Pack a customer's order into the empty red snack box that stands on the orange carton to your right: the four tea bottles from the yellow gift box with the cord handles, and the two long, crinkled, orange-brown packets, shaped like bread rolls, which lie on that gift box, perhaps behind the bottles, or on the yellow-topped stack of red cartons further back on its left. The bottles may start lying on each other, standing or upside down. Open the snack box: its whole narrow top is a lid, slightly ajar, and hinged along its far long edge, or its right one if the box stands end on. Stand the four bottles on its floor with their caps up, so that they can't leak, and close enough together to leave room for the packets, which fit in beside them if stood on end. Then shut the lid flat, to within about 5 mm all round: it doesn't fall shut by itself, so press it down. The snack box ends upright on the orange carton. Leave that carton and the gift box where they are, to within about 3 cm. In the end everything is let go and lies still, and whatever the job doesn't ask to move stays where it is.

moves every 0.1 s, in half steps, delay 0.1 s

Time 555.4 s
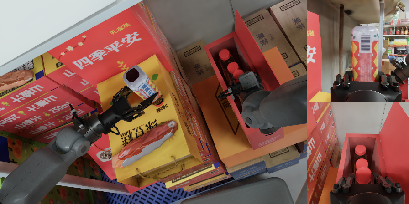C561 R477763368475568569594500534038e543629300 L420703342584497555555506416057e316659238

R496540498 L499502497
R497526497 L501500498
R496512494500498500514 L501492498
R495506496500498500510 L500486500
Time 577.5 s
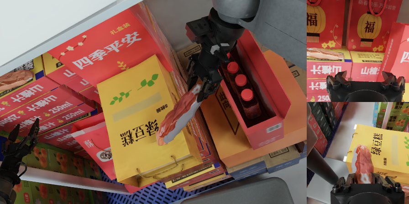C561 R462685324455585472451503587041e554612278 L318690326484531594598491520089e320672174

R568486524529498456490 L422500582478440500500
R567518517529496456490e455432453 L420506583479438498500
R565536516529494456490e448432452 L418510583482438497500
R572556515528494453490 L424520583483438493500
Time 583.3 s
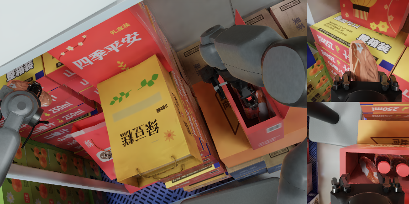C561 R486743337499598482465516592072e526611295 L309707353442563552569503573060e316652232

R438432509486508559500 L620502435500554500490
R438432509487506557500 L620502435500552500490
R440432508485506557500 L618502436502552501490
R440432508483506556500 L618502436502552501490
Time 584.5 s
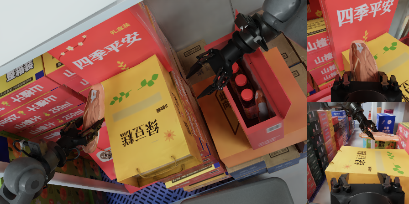C561 R449705336413531461460503592072e556638295 L375709324529562573592504460060e312661200

R490490502496502509500 L605502492500560500490
R497498503e506514502 L605504492500560500490
Re504512500 L605506492500560500490
L603506491500560500490
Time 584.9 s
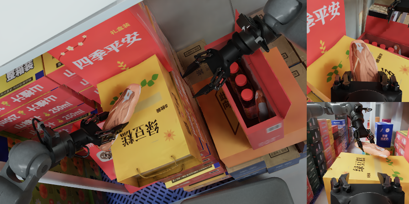C561 R448703337412527461460503592072e556641296 L396709323558562553565504424060e312653214

L596506493500554500490
L587506495500550500490
L561502499500536500490e527462576
L538500503500522500490e520472550
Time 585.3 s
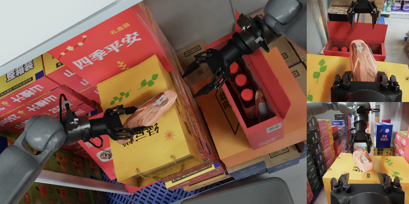C561 R448704337412527461460503592072e557641295 L414710322573562529534504406060e316645231

L514500504500508500490
L504500502
hold
hold
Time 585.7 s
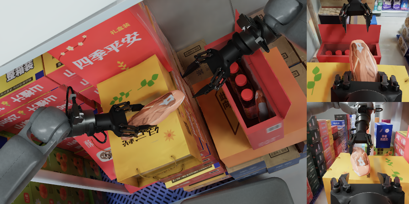C561 R448704337412527461460503592072e557642296 L416710323574562526530504405060e318643236

R491506496
R482512490501502503500
R467520480
R460524472
R453524472
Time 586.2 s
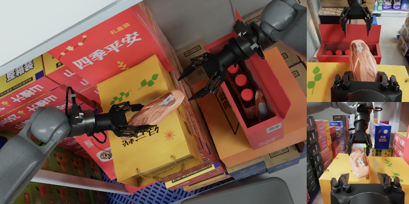C561 R442706335411526463462502593072e556642296 L416710323574562527531504405060e318643236

R452522474
R462518477
R471512481e495506507
R485506489500500500460e499506502
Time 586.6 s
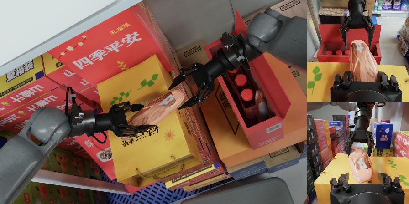C561 R435710331411526463462502592072e554642298 L416710323574562527531504405060e318643236

R495502496500500500460
R502502501500500500460
R501500503500500500460
R501500503500502500460
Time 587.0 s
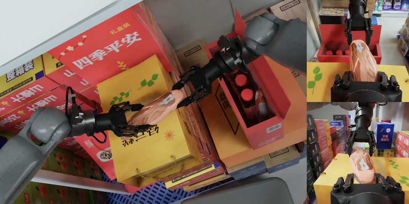C561 R434710330411526462461502592045e554643298 L416710323574562527531504405060e318643236

R501500503500502500460
hold
hold
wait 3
L500500500500500500525
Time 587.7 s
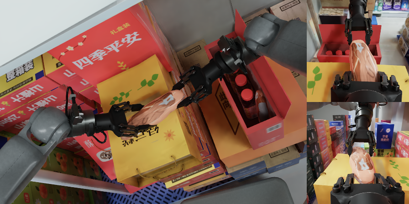C561 R434710330411526462462502592045e554643298 L416710323574562527531504405060e318643236

L500500500500500500525
L500500500500500500522
R498498495 L500500500500500500506
R498498495
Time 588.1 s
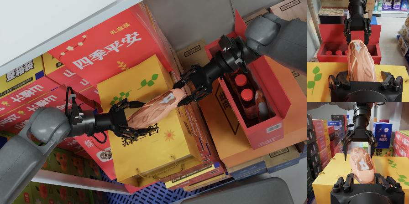C561 R434710331411526464463502593045e554643298 L416710323574561527531504405083e318643236

R498498495
R497498497
R497498497 L498498499
L494496498
R501498498501498498490 L479484493
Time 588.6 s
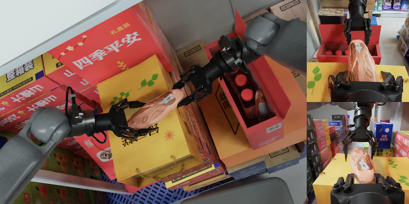C561 R434710330411526463462502593045e554642298 L415709323574561527531504405083e317643234

R503494499502500496490 L465472490
R516476502506500485490 L446464484
R532460501511500474490 L435462479
R546428504517500464490 L425468471
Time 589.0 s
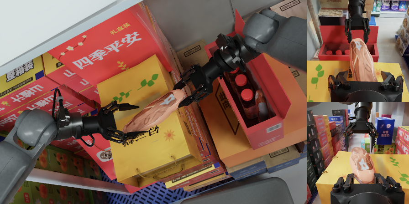C561 R437707330414537464462504592045e555636294 L406703318575561526530504405083e315644226

R555412503521500455490 L420476462
R558402507526500452490 L416484452
R559404505527498451490 L414484447
R559420503527498451490 L419486449
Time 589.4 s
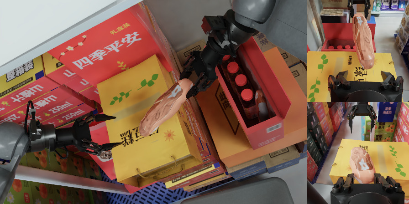C561 R450692330433568470463504593045e555619284 L389698309574562526530504405083e312650211

R560434508527500451490e467418449 L424486453
R562462507526502452490e466428451 L444490468
R560482506526500452490 L462494482
R567516500526500452490 L482498492
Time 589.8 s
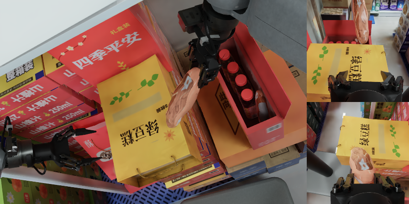C561 R463683331461591485464499593044e549605274 L378696301574561526530504405083e312657200

R567538500528502453490 L491500501
R571562497526502452490 L496502500
R572576498529502451490e447448461
R571582497527502455490e438450467
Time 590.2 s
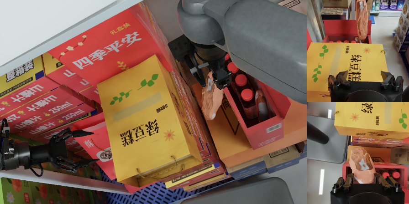C561 R477694333492599506464491593044e541595267 L378696301574561526530504405083e312658199

R571578495525500456490
R554558496516500468490
R535540493509500478490
R520520500505500489490e461480490
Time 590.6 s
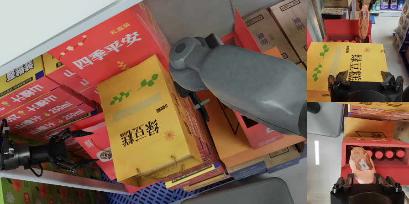C561 R487706333514597519462487592044e532589264 L377696301574561527531504405083e312658199

R510508498e470484488
R509498504
R505498504
R505500504
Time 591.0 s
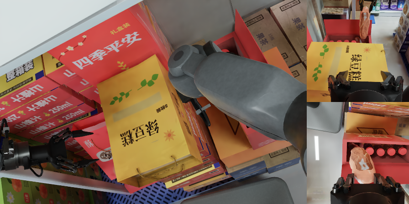C561 R487707332515597519461488591044e528587263 L377696301574561527531504405083e312658199

R506500502
R503498503
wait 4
R503512499
R503524499499502502490
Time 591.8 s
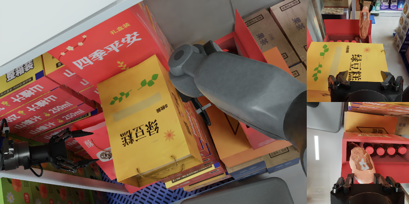C561 R488707333516597520461487591044e528587264 L377696301574561527531504405083e312658199

R503556493e477500519
R503580493497502503490e468504530
R507596488
R504602491494500498490
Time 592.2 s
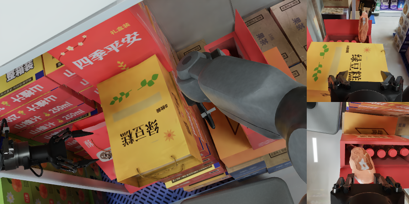C561 R488720334514597521463486592044e524589269 L377696301574561527531504405083e312658199

R501608487492500499490
R500608489492502499490e451532571
R502608490490504498490e442536571
R505604498490506494490
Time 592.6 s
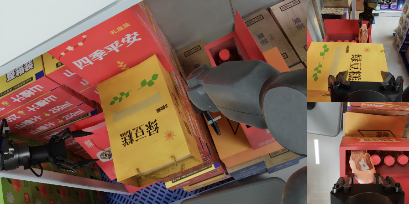C561 R488740333515597517464489593044e518596283 L377696301574561527531504405083e312658199

R504604502487510495490
R502604501484512496490
R501602503484514498490
R500600504486514498490
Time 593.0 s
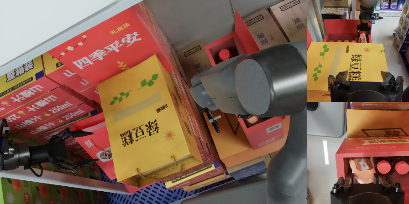C561 R488759334518598507472498596044e509608297 L377696301574561527531504405083e312658199

R501582503488512497490e462564549
R500568500488510497490e465552537
R500542500493506497490
R501526498
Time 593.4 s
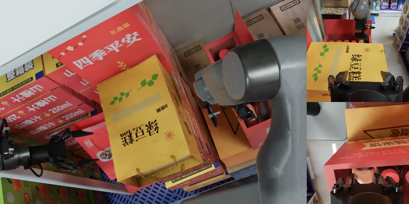C561 R488771335520598499478505598044e504618305 L377696301574561527531504405083e312658199

R502512496498502499515
R502508496497500501515
R500506496497500501514
R500504494498500499505
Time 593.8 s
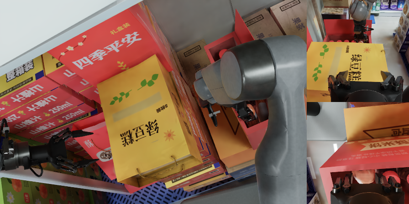C561 R488772336520598499479506598057e503620306 L377696301574561527531504405083e312658199

R500504494
R500504494
R500502496
hold
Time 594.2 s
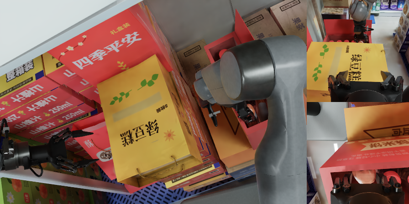C561 R488773335521598498479506598057e503619306 L377696301574561527531504405083e312658199

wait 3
R500488500
R500474500
R498444504
R498422504
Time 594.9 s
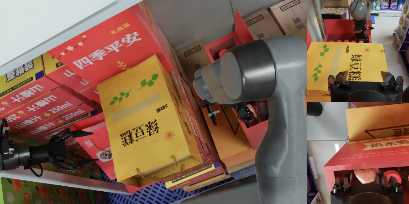C561 R488768334521598497479508597057e504616303 L377696301574561527531504405083e312658199

R502408512504496502500
R508404516505492504500
R524394525504484506460
R538386533505476509460
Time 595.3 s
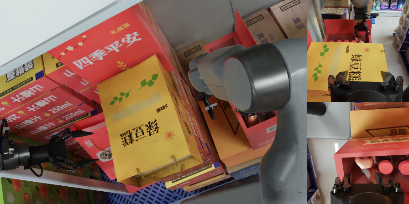C561 R490750336519598498471507596048e510605293 L377696301574561527531504405083e312658199

R548382542507472509460e595448423
R554382542507470509471e607460421
R565410542506476511484
R582436543505484509500
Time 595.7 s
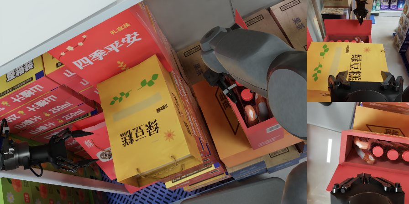C561 R500729344513599505450502587000e524597282 L377696301574561527531504405083e312658199

R579488535502494505500
R566526530
R519546506
R480546490e503520525
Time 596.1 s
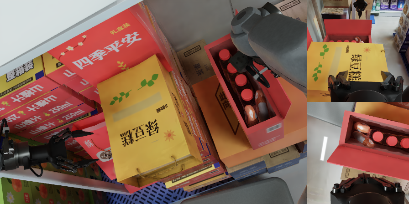C561 R512731349510599506448500586000e532598279 L377696301574561527531504405083e312658199

R443528476e489510521
R424514470
R417514472
R420522473
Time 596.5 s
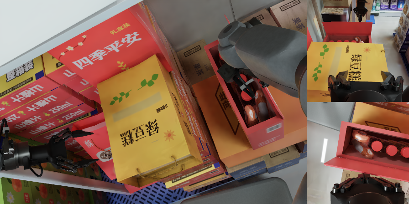C561 R499735345510599506449500586000e528600284 L377696301574561527531504405083e312658199

R427536472
R431546473
R441560475e470534546
R448568478e473542549
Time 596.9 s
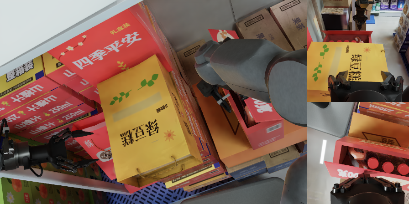C561 R486743341510599507449499586000e521603290 L377696301574561527531504405083e312658199

R462570482
R474566485
R486552492
R492540494
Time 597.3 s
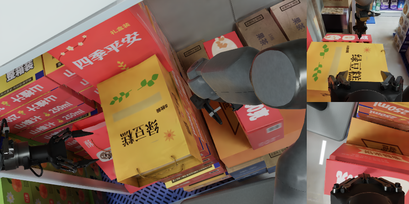C561 R480756338510599506448500585000e517609297 L377696301574561527531504405083e312658199

R496528500
R497522501
R497512501
R497512501
